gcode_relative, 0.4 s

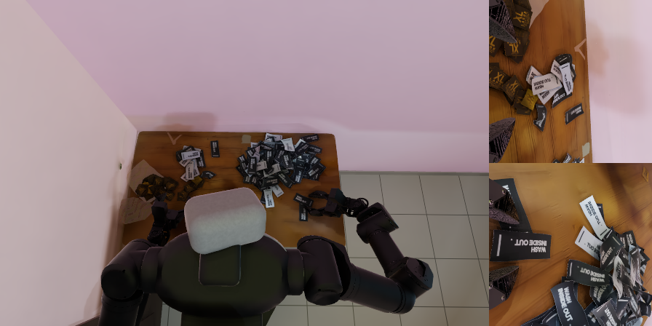R 265 -339 12, 24 65 -72, 91 -41 -6, 55. L 274 230 116, 82 -11 -57, -13 -99 1, 92. Camera 41 -44 1268, 31 0 -95, 1 -100 1

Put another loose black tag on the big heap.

T1 G91 G1 X0.1 Y0.0 Z-0.1 A0.0 B0.0 C0.0 S26.4
